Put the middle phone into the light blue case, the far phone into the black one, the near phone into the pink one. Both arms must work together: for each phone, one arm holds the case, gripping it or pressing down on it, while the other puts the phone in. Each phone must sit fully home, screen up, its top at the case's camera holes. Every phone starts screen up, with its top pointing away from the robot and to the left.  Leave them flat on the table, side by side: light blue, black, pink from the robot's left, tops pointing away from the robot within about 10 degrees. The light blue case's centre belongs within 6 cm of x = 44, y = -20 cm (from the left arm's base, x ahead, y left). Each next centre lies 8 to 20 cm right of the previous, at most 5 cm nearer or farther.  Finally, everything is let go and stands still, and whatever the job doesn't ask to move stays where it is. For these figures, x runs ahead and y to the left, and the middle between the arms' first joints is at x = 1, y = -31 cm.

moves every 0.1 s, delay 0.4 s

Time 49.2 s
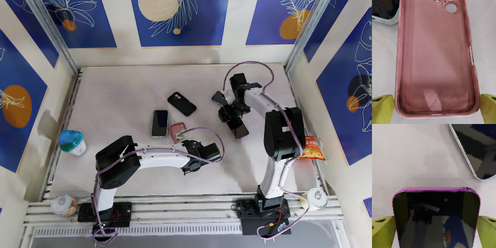C560 R549726393491597521591500540071 L497727354486577563597497525075

R506484522503512504490 L549488528505512494490
R507483526503514504490 L556488532504513493490
R506484522503511504490 L546489526504510492490
R502483521503513505490 L546493526504510493490
R498483521503514506490 L546498526504511494490
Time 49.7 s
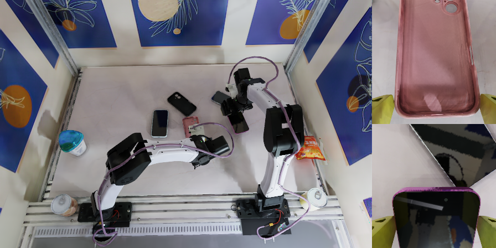C560 R552725401491597524596502529071 L510727362493576565599500511075

R483483518505514507490 L543506523503509494490
R470484513506513508490 L533512518502506495490
R460485505507510508490 L523509513502504494490
R448485502509507508490 L521502512502502493490
R448486500509506507490 L521496512503501491490
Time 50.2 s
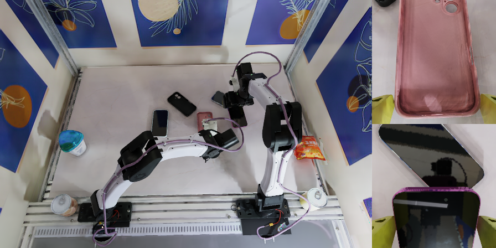C560 R553723408490596527599506515071 L522730369500576565600502498075

R464482502509506506490 L521494512503500490490
R472477505511506505490 L520495511503500491490
R478476506511506504490 L520496511503500491490
R477475504511506504490 L519496511502500491490
R475473504511504504490 L518497511502500491490
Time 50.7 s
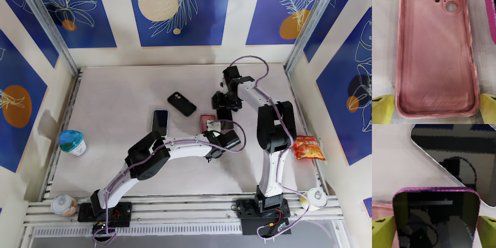C560 R537726404486595527599512508071 L523736369499577563600506495075

R481471506512504503490 L518497510502500491490
R488473506511504502490 L518497510502500491490
R493474506510504501490 L518497510502500491490
R493476505510503501490 L518498510502500491490
R492477504509503501490 L518498510502500491490
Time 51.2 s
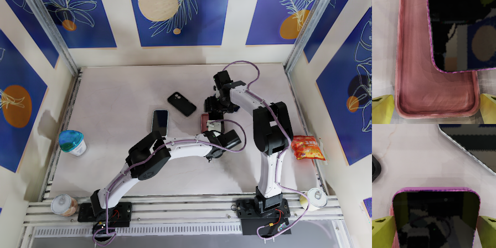C560 R530728402483595528599516505071 L523736369499577563600506495075

R492477503509502501490 L518498510502500491490
R492476504510502501490 L516498509502500492490
R493475506510502501490 L513498508502500493490
R494473508510502501490 L511498507502500494490
R494473510510502501490 L510497506502500495490
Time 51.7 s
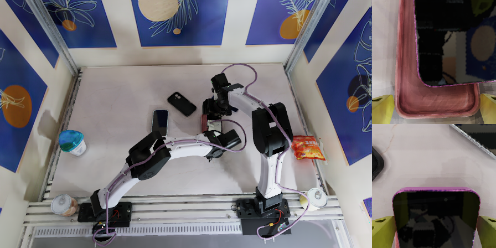C560 R529729399484595527599516504071 L524736370500577563600504495075

R494473509510502501490 L509497505502500496490
R494473509510502502490 L508497505502500496490
R493474509509502502490 L507497504502500496490
R494476509508501502490 L504497503
R497484508506501501490 L501497501
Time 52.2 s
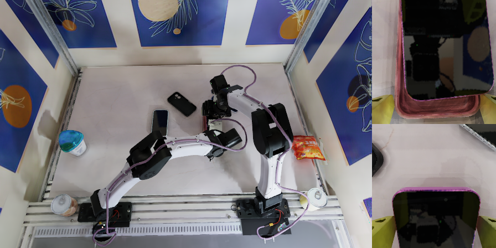C560 R529729399485595528599515503071 L526736371502577563600502495075

R500492506504501500490 L500497500
R500496505 L499497500
R500498503 L497498499
R500498502 L496498498
R499498501 L497498498
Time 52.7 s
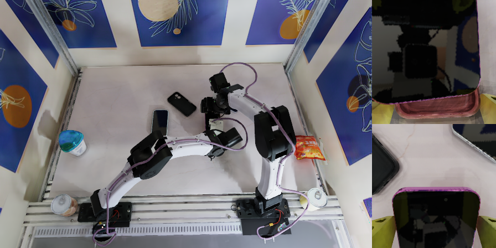C560 R527724400484592535599516503071 L528736372506576564600497495075

L496499498
R499498501 L497499498
R499498501 L497499498
L496499498
L497499499
L497499499
R499498501 L497498499
L497498499
L497498499
L497498499
L497498499
L498498499
L498498499
L499498499
L499498499
hold
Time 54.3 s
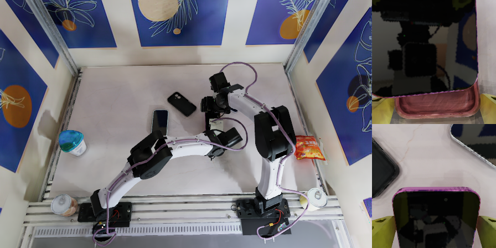C560 R527723401484592536599516503071 L528736372506576564600497495075

R500504500499499499490 L499498500
R500507501
R500510501499498498490
R501514500498498498490
R501517500497498497490 L501498500
R501520500497498497490 L501498500
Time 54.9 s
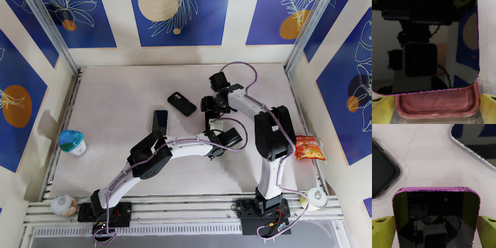C560 R527723401484592536599516503071 L528736372505576565600498495075

R503520499497499497490 L502498500
R504522498496499496490 L502498500
R506522497496500495490 L502498500
R508523496495500494490 L502498501
R508524494494500494490 L502498501
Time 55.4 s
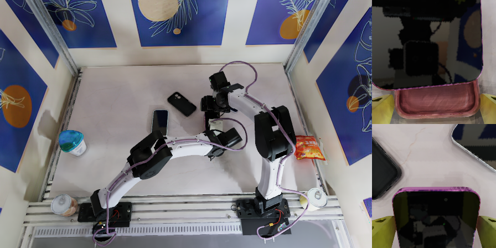C560 R527722402484591537599516504071 L527737372504576564600499495075

R508525491492500494490 L502498501
R507527487490500495490 L502498500
R507529484488500495490 L502498500
R507531480486500495490 L502498501
R506533478485500496490 L502498501
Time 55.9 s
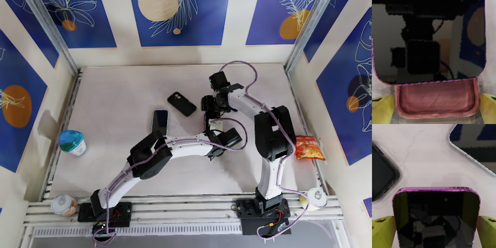C560 R527722402485591538599514504071 L527737372504576564600499495075

R506534477484500496490 L502498501
R505535476484500497490 L502498500
R505533478485500497490 L502498501
R504532480487500496490 L502498501
R503532481488501495490 L501498501
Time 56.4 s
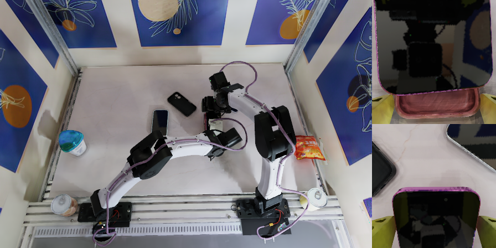C560 R528723400487593535599513503071 L527737372504576564600499495075

R503533482488501493490 L501498500
R504534482488502492490
R507534484488502491490
R509532486488503491490
R510531488488503491490
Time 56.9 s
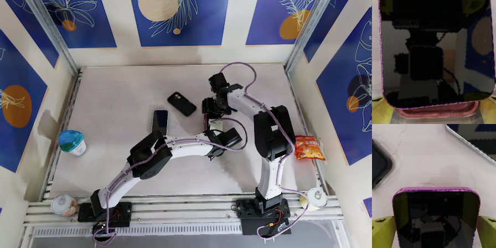C560 R527725399487594532599512503071 L527737372504576564600499495075

R510531488488503491490
R510530486488502492490
R510530484488502493490
R510528484489502494490
R509527484489502494490
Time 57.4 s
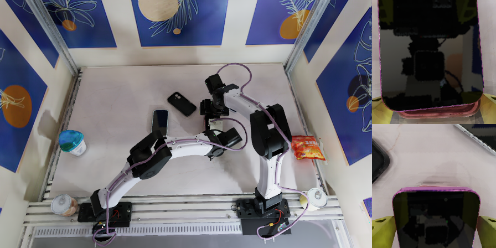C560 R527727399492595530600508502071 L527736372504576564600499495075

R509527485489502494490
R509527485489502494490
R508524486491501495490
R506515489494501496490
R505507493497500498490
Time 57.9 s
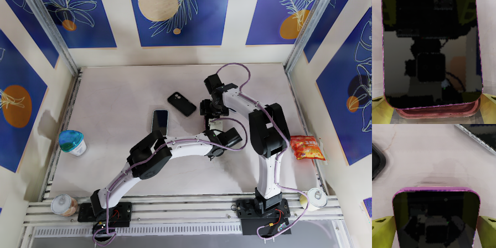C560 R527728398493596528600507501071 L527736372504576564600499495075

R505505494497500498490
R504505494497500498490
R504505494497500498490
R504504495
R503503496
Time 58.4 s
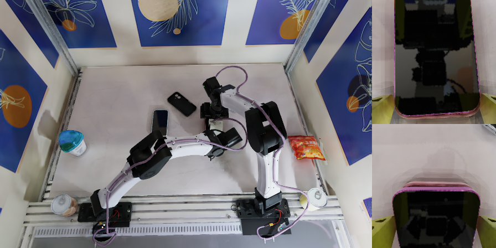C560 R528733396496597523600504500071 L528736372505577564600498494075

R503503497 L499500502
R502503497 L499500502
R502503497 L499500502
R502502497 L499500502
R502502497 L499500502
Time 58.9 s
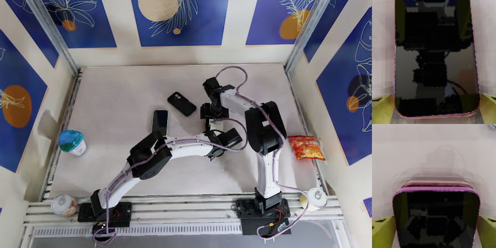C560 R529734395497598521600503499071 L528736371505577564600498494075

R502502498 L499500502
R502502498 L499500502
R502502498 L499500502
R502501498 L499500502
R502501499 L499500503
R502501499 L499500503
R501501499500500500514 L499498502
R502501499500500500507 L499497502
R501495500500500499505 L499497502
R496487507503500501500 L501498500
R493480512505501501500 L502498499
R490473516507501501500 L503498498
R488476518508501502460 L503498498
R487484517507500503460 L503498498
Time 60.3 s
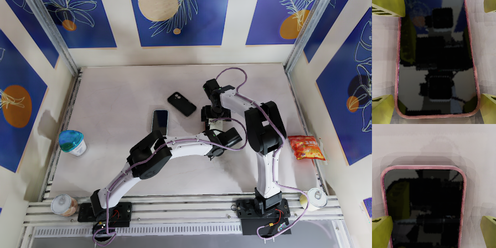C560 R531735392502599516600498500078 L527736372504576565600499495075

R487492514506500504479 L503498498
R486496514505500504500 L503498498
R485500515505500504500 L503498498
R485503516505500504500 L503498498
R485504516505500504500 L503498499
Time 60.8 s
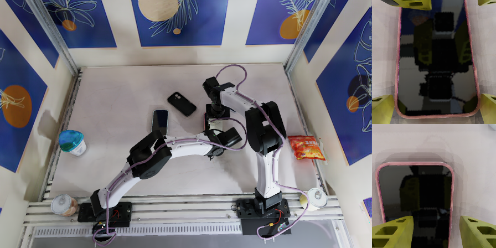C560 R532732392505599515600495499039 L527736372504576565600499495075

R484505517505500504500 L502498500
R484507518505501504500 L503497501
R485510517505501504500 L503497501
R485505516506501505500 L503497501
R485499516507500505500 L502498501
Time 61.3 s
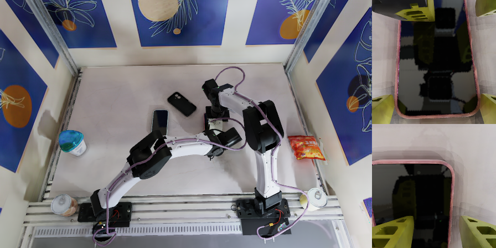C560 R533735391507599512600493500039 L527736372504577564600500495075

R485493516508500506500 L502497501
R485489516509500506500 L502498501
R485486516509501506500 L502498501
R485483516510501507500 L502498501
R485480516510500507500 L502498501
R485477517511500507500 L502498501
R485474517512500507500 L502498501
R485472517512501508500 L502498501
R485472517512501508500 L502498501
R484474516511500508500
R484475516511500508500
R485476516511500508500
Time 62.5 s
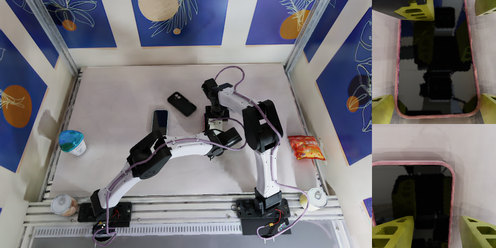C560 R533735392507599512600493500039 L527736372504577564600499495075

R484476516511500508500
R484476516511500508500
R485478514510500507500
R487484513508500506500 L498502499
R490492509505501505500 L498502499
R494499506502501503500 L498502499
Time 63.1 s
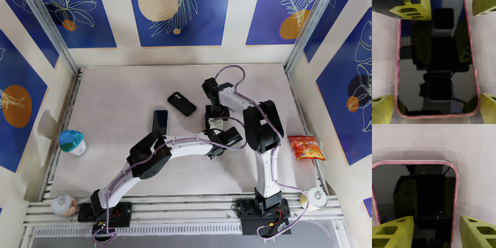C560 R532733392506599514600494500039 L528735372505576565600498495075

R497500504 L498502499
R498500502 L498502499
L498502499
L498502499
L498502499
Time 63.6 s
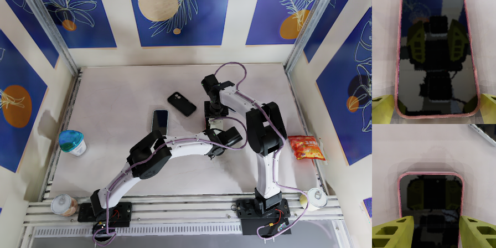C560 R529729395502598522600498499039 L528735372505576565600498495075

L498502499
L498502499
L498502499
L498502499
R501502499 L498502499
R501503499 L498502499
R501503499 L498502499
